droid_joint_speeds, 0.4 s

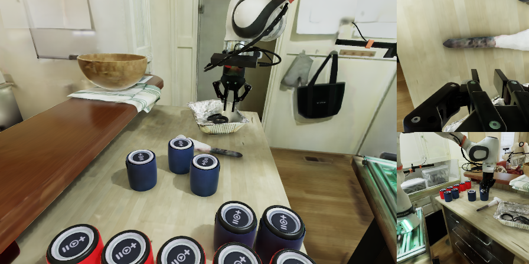R joints -6 17 -4 -114 11 128 65, 587 -71 176, -2 14 -99, 99 14 0, 23. Camera 372 624 440, 38 -80 -45, -89 -45 4

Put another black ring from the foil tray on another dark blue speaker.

[-0.06, 0.25, -0.06, 0.39, -0.03, -0.14, 0.04, 0.74]
